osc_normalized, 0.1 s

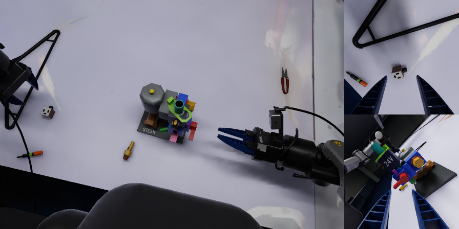R 345 -114 139, 9 100 -2, 71 -8 -70, 39. L 357 506 92, -4 -8 -100, 97 -26 -2, 57. Camera 127 -17 776, 36 8 -93, 22 -98 0

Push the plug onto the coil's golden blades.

[0.004, -0.003, -0.023, 0.026, 0.003, 0.004, 0.22, -0.015, -0.022, -0.029, -0.072, 0.002, 0.073, -0.14]
